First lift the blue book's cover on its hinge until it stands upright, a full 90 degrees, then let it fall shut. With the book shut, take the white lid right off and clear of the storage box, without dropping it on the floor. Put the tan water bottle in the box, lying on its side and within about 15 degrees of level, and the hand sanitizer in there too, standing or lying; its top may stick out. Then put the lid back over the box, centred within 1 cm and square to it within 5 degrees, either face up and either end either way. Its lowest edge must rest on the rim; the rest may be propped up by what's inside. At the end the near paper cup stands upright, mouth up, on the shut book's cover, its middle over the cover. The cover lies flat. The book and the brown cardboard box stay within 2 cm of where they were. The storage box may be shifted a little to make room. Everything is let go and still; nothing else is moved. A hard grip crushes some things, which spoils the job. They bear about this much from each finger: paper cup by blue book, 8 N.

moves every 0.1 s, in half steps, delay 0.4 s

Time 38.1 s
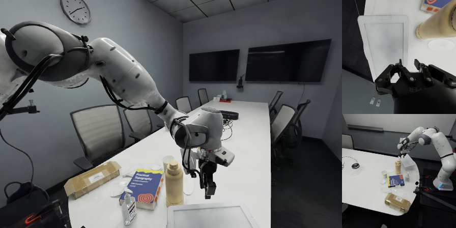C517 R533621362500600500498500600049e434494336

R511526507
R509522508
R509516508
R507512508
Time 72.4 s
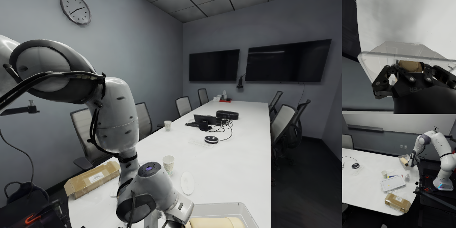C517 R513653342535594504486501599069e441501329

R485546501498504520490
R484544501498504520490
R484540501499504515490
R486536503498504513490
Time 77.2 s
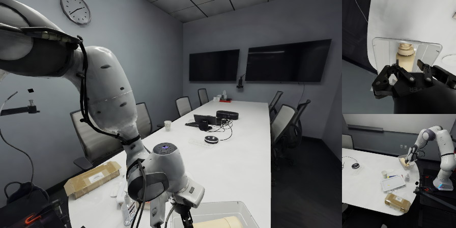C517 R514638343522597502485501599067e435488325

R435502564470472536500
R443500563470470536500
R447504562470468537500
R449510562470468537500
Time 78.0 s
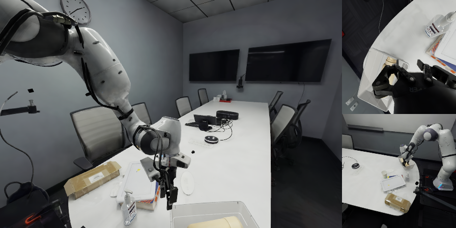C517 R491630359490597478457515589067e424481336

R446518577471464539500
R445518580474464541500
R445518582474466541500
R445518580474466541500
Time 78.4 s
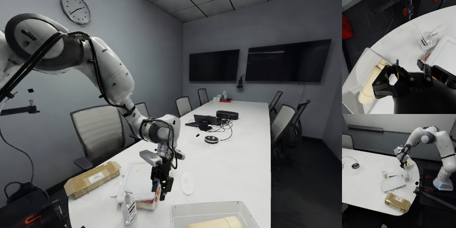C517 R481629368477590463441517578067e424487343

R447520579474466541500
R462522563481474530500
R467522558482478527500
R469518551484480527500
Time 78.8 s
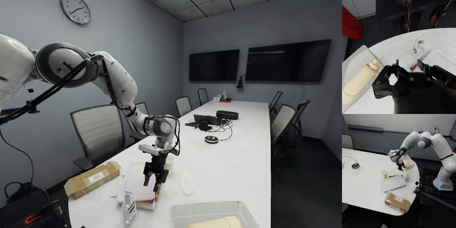C517 R472628377469578446426515565067e425497352

R470514550486482526500
R472514548489484523500
R475516544490486520500
R476516540492486520500
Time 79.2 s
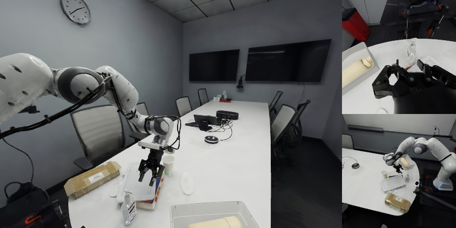C517 R465629384466567434416511554067e425510359

R476516536493488517500
R477514533495488516500
R477514531494490515500
R477512531494490515500
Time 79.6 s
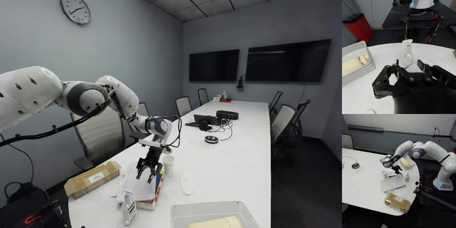C517 R462629389465560428412507547067e424520364

R478512529496490514500
R480514523498492511500
R484514520499494509500
R484512516501496508500
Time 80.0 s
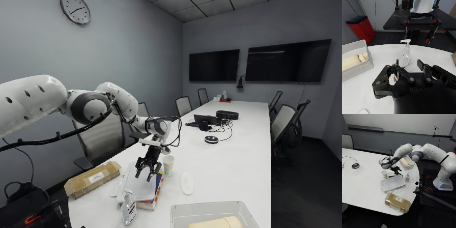C517 R460629391466555424410504544067e423527366

R486512513501496508500
R486510513501496508500
R487510513502496506500
R491508511
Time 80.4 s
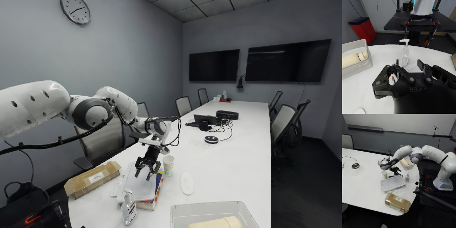C517 R460629393466553423409503542067e422532367

R494502508
R499498504
R501496502
R502496499
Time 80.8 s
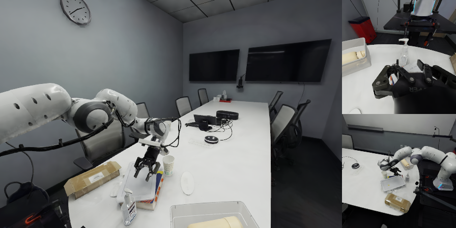C517 R458630393466552422409501541067e422534367

hold
hold
hold
R495510485500504500500
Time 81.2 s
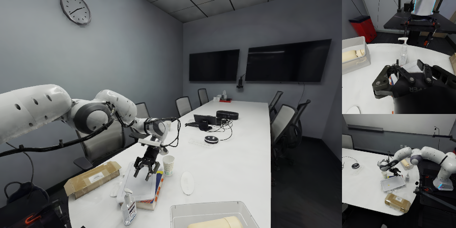C517 R458631395466553422408500539067e421535368

R489524474
R481544456500506500500
R474560443500508500500
R475546451500508500500
R473540450501510497500
R472532455501510496500
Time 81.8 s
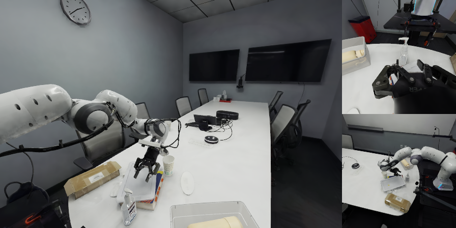C517 R458632393466552422408500540067e422535367

R470522462503510495500
R469518464503508495500
R468514467503508495500
R469510470501508496500
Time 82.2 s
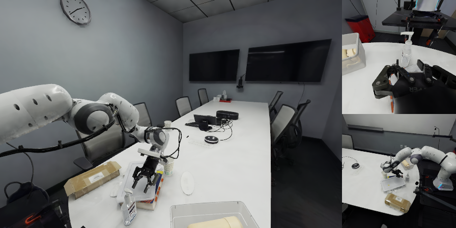C517 R456642385464551422409498541067e424535366

R471506472501508496500
R477502480503506495500
R480502484503506495500
R480500484503506495500
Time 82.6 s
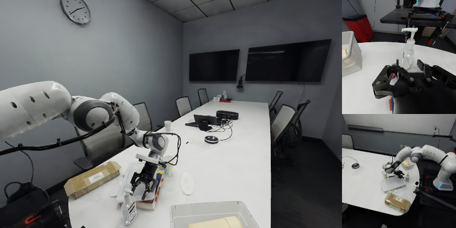C517 R454646380463551423409498542067e425532365

R480502484503506495500
R479504482502506493500
R481504481502506493500
R482500485502506493500
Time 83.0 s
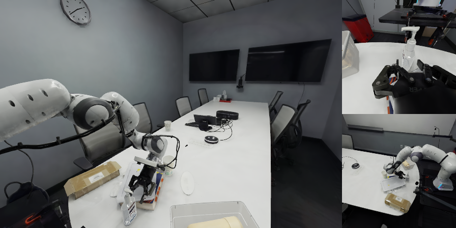C517 R453648378462551423410498543067e425530364

R485496488501506496500
R489492491501506496500
R490492495503506495500
R490492495503506495500
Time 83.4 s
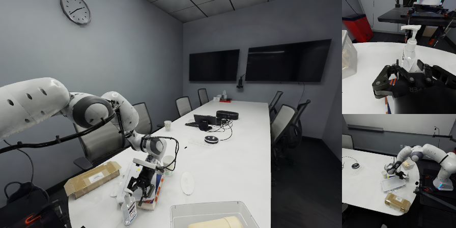C517 R451649376462551423410498543067e425529364

R490494495503506495500
R487494494501506496500
R487496492
R491500492
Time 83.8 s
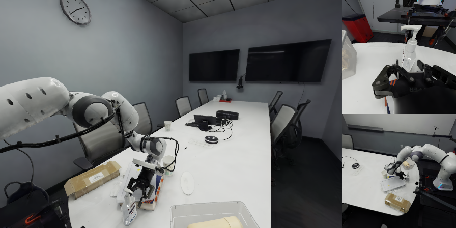C517 R451649375462551423410498543067e425528364

R494502494
R499504496
hold
hold
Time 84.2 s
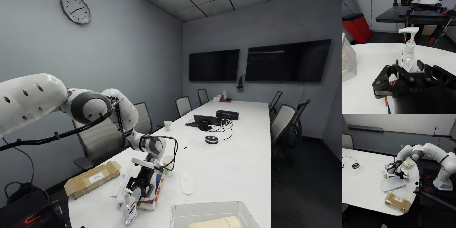C517 R450648375461553424411499545067e425525364

R501502504
R501502504
R501502504
R501502504
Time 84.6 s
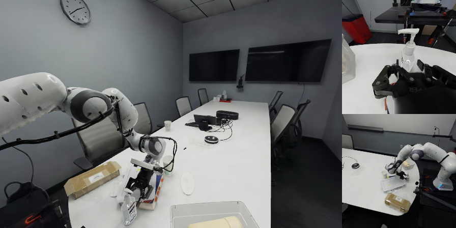C517 R449648374461553424411500545067e425524364

R501502504
R501502504
R501502504
R503502503
R503502503
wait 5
R499502498498500501460
R499502498498500501460
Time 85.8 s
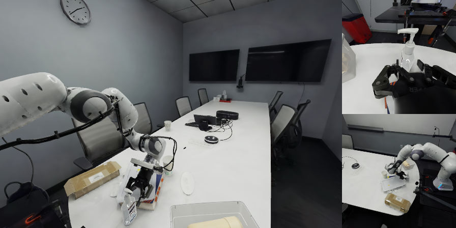C517 R450648375461553424411500545067e425524364

R500500500498500501460
R500498500498500501460
R500496500500500500460
R500496500500500500462
R499496498500500500463
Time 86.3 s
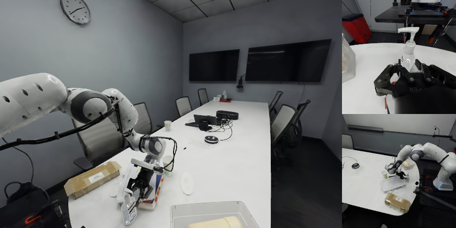C517 R450649375461553424411500545050e425525364

R499496498500500500463
R499496498
R499496498
R499496498
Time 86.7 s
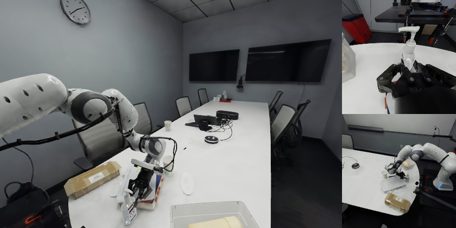C517 R450649375461553424411500545036e425525364

R499496498
R499472498
R499448498
R509412495504504499490
R516384490507506496490
R538370475518518490490
R554366461525526485490
R569370447532534481490
R575378441537538477490
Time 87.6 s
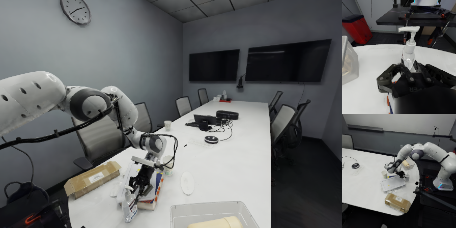C517 R451644375461553425411501546036e425521363

R574388439538538476490
R571398442538536475490
R567424448534530476490
R562446452528526476490
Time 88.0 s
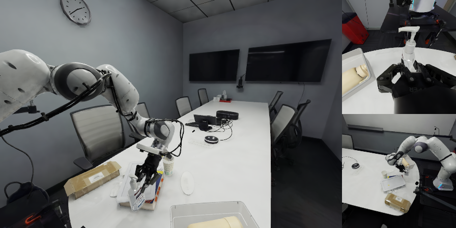C517 R462625373458563435418503557036e426504355

R554466459525522479490
R557484462523520480490
R564494464520520478490
R573500460520520478490
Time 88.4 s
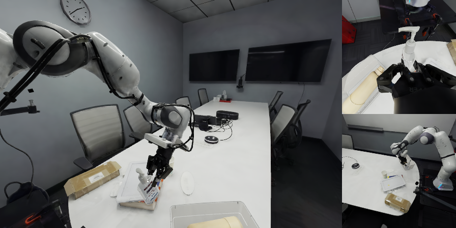C517 R477610365456578455431503573036e426488342

R577502459520520477490
R581502458520520477490
R581500458519520475490
R554500471515514482490
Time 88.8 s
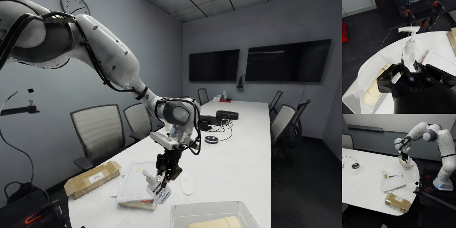C517 R488606359460586468441502581036e426482335

R554498471513514481490
R561500473512514479490
R573500467513518477490
R554500473511514482490
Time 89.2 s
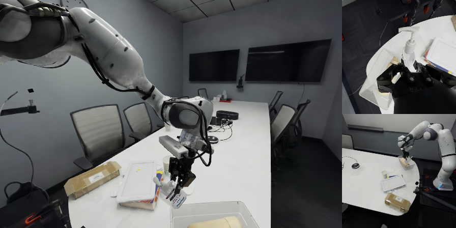C517 R501607353467592480452502588036e428482330

R559502469510516480490
R568504471509518478490
R581506466510520473490
R561506475508516480490
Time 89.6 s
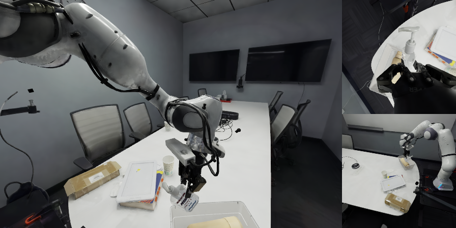C517 R511607348474596487460502591036e429482327

R564514472507518478490
R573520471507520477490
R586526467506522475490
R567524473504516482490
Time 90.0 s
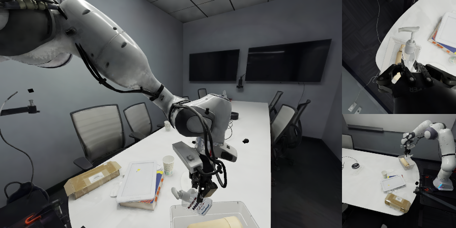C517 R521606343483598493468501595036e430482325

R573526471504516480490
R578528474503518478490
R582528474504520475490
R576528476504518480490
